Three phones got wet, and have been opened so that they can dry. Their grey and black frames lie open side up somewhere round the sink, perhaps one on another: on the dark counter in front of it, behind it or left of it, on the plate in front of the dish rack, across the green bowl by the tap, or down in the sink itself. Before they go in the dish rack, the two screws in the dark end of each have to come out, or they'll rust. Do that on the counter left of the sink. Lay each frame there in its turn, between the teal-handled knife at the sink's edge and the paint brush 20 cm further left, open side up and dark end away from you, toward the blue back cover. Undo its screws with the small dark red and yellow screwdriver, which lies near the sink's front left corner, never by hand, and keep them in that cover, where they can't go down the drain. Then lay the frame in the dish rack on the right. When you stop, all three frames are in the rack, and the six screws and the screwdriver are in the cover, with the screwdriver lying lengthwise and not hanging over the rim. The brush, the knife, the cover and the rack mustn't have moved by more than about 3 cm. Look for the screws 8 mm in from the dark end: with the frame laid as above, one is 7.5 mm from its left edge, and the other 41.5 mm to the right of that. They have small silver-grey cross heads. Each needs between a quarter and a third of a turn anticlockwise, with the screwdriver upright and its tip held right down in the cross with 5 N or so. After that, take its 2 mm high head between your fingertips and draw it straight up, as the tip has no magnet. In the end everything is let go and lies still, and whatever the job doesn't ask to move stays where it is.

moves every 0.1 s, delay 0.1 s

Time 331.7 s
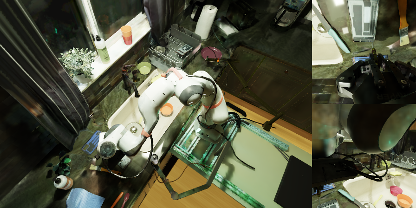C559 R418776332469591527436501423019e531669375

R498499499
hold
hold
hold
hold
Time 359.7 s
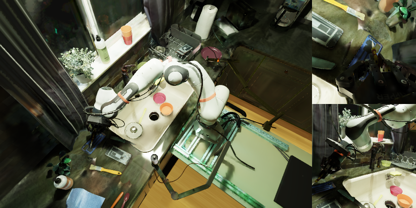C559 R396780356465575444407465510019e523683411

R495511498484520487490
R496512497483520487490
R496512497483520487490
R496513497483520487490
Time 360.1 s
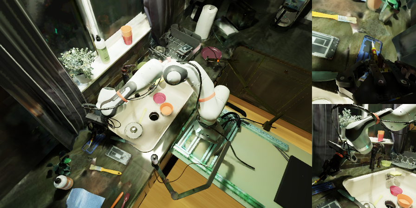C559 R395783356463570439408480534019e522685413

R497514497483519487490
R498515497486515489490
R498516497489510492490
R498515497493507495490
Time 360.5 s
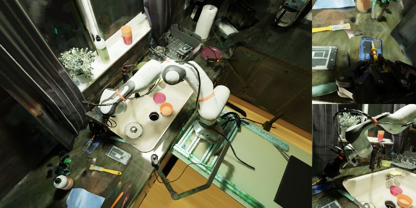C559 R395786356460566436413496549019e521688415

R497511497495505497490
R497510496497503498490
R497510496498502499490
R496510497
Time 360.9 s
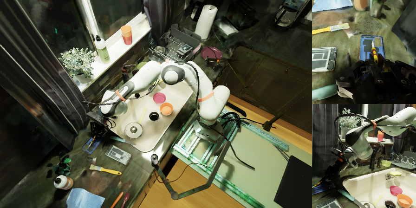C559 R395789356460565435415499552019e520690416

R496510497
R496509497
R496507497
R495505497
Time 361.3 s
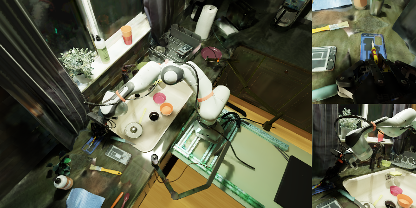C559 R396791356460565435415500553019e520691416

R496505497
R496505497
R496505497
R496505497
R497504498
R498503499
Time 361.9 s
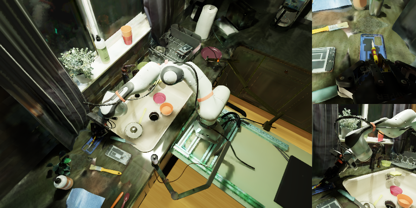C559 R395791356459564435415500553019e520692416

R499502499
hold
hold
hold
